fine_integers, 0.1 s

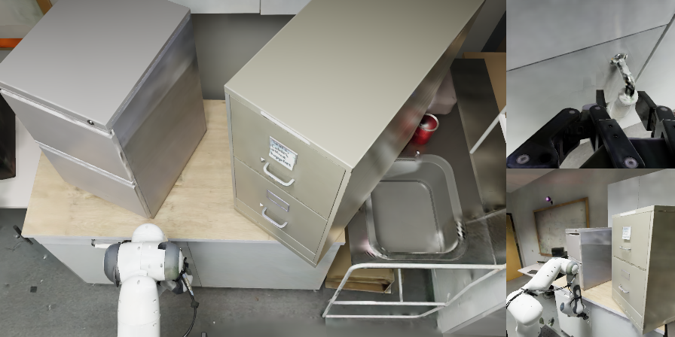R 517 -8 -220, 64 -25 -72, -37 -93 0, 37. Camera -115 -304 1752, 47 0 -88, 0 -100 0
51682,-812,-21992,27458,-5285,10983,3667

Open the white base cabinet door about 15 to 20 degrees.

51699,-799,-21974,27461,-5304,10986,0
